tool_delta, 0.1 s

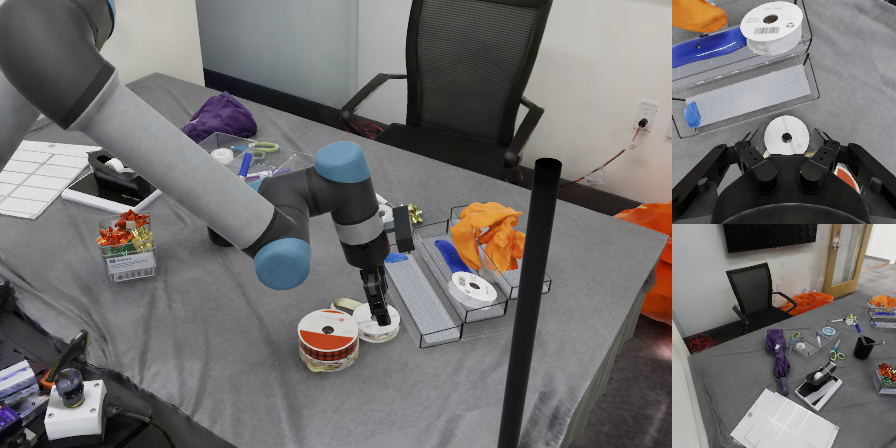R 81 786 914, 26 97 0, -1 0 -100, 85. Camera 837, 0 56 83, 100 0 0

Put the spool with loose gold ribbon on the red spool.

R503501513500500500501
